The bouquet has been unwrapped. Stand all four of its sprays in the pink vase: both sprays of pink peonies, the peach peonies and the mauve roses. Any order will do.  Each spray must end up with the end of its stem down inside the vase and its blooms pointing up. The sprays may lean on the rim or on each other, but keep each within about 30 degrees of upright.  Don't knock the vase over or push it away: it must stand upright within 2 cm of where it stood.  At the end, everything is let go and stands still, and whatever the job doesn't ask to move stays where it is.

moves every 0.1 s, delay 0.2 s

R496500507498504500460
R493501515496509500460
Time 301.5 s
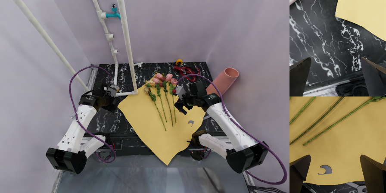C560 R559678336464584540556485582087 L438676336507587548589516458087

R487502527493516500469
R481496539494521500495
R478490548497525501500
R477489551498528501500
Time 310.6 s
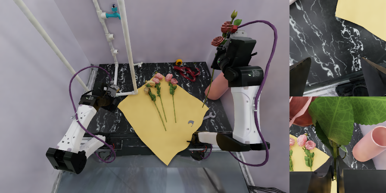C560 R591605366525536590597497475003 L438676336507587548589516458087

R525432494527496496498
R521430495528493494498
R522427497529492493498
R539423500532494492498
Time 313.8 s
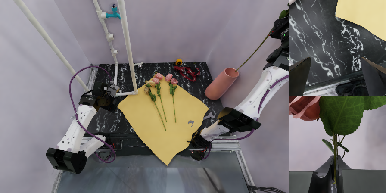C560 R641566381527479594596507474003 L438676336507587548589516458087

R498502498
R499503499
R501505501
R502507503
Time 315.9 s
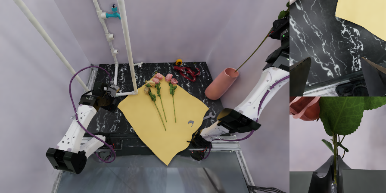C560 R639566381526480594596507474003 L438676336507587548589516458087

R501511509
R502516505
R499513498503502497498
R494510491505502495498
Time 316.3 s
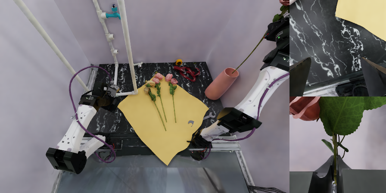C560 R641573385526484595596509475003 L438676336507587548589516458087

R489506486508501493498
R489506486508501492498
R491510489508501492498
R493508492507501492498
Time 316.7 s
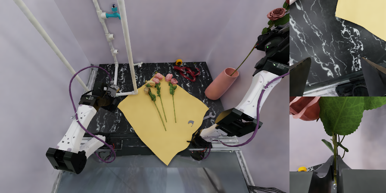C560 R642588386527490596596511474003 L438676336507587548589516458087

R495513495505501493498
R496515496504500494498
R496518496504500494498
R495509495504500494498
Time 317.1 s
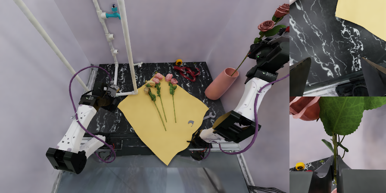C560 R641599385527491596596511474003 L438676336507587548589516458087

R495510495504500494498
R495510496504500493498
R495519497502500494498
R495513498502500494498
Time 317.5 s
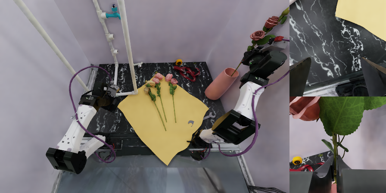C560 R642611386528495596596511473003 L438676336507587548589516458087

R496514499502500495498
R497517500502500495498
R498524501501501495498
R498518502501501495498
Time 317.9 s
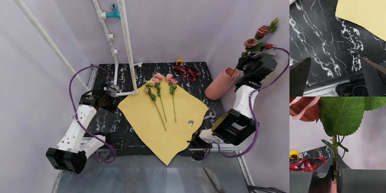C560 R642622386527498596596510473003 L438676336507587548589516458087

R499514503501501496498
R500512503501500496498
R502514504501500496498
R502515505500500497498
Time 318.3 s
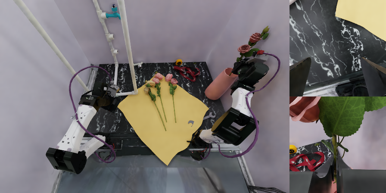C560 R641631387527500596596509473003 L438676336507587548589516458087

R502512505501500497498
R501507504501500497498
R500504503502500496498
R500503503502500496498
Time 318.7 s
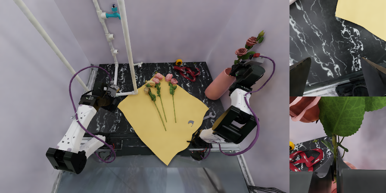C560 R642637388527503596596509473003 L438676336507587548589516458087

R500504503501501497498
R501505503501501497498
R501503502501501497498
R501501501502500497498
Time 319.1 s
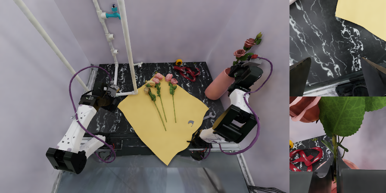C560 R642639388527503596596509473003 L438676336507587548589516458087

R500498501502500497498
R500496501502500497498
R500496501502500497498
R500496501502500497498
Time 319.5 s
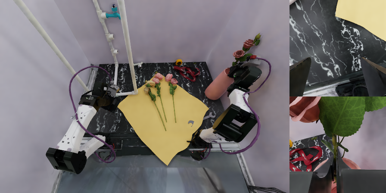C560 R642641389527504596596509473003 L438676336507587548589516458087

R500496501502500497498
R500498500
hold
hold
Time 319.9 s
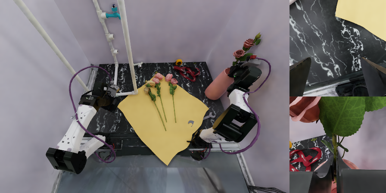C560 R642640389527502596596507473003 L438676336507587548589516458087

hold
R500500500500500500540
R500500500500500500540
R500501500500500501534
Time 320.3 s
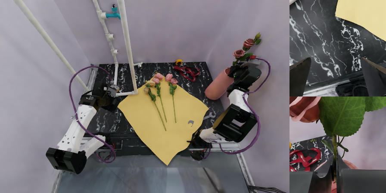C560 R642640389527501596596506473006 L438676336507587548589516458087

hold
hold
R499502500
R499502500
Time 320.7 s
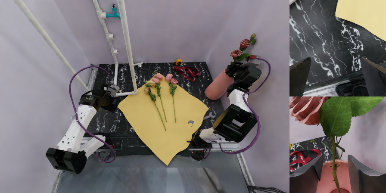C560 R642639389527501596596506473043 L438676336507587548589516458087

hold
R500502500
hold
R497501491
R494499482498500501500
R486498470497499500500
R477490461497498499500
R478490461496498499500
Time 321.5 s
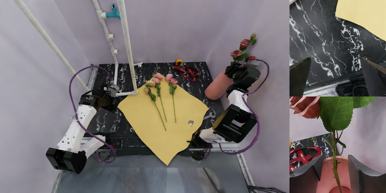C560 R641641388527502596596506473043 L438676336507587548589516458087

R473492464493497498500
R469501468489495499500
R463510469485494500500
R469513476486494500500
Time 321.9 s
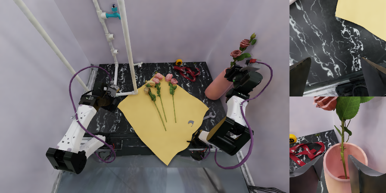C560 R634637377527504596596505473043 L438676336507587548589516458087

R464515481485493500500
R461517483485493500500
R455516482484493499500
R465507483488495498500
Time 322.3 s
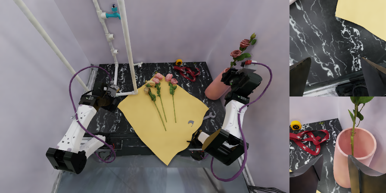C560 R624639371522515596597502478043 L438676336507587548589516458087

R467505484488497497500
R468505486488498497500
R462505487487497497500
R470497488491498497500
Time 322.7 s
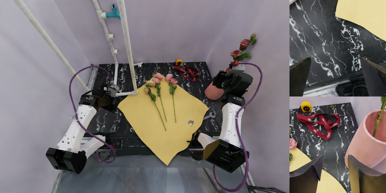C560 R611644367514528595599501485043 L438676336507587548589516458087

R473496487491499496500
R473497488491499496500
R465500489489498496500
R472498490492499497500
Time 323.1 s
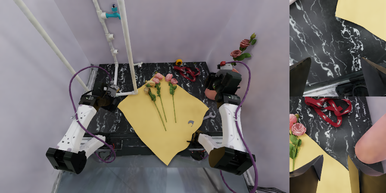C560 R599648365509540591600497491043 L438676336507587548589516458087

R475500491491501498500
R475503493490501499500
R468506494488500499500
R473502496491500499500
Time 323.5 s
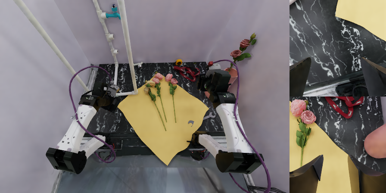C560 R587651363505549587600493498043 L438676336507587548589516458087

R475503495491501499500
R475504496490502499500
R468505496489500499500
R473503497492500500500
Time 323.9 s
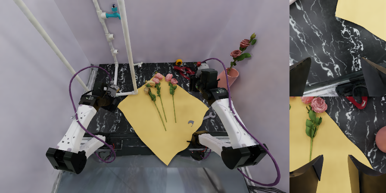C560 R576655362502559581600492504043 L438676336507587548589516458087

R475505496491501500500
R474505497491501500500
R467506499489500499500
R472504499492500500500
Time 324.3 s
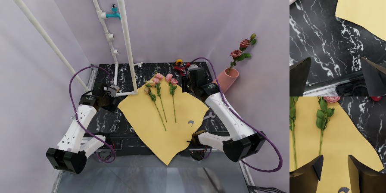C560 R565660361500568574599491509043 L438676336507587548589516458087

R474506498491500499500
R474506498491500499500
R467507500489499499500
R473506500491499500500
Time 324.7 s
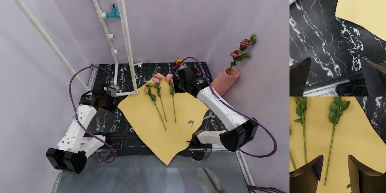C560 R554665361498575566599491514043 L438676336507587548589516458087

R474508499490500500500
R473509498490499500500
R464510500489498500500
R469509498490497500500
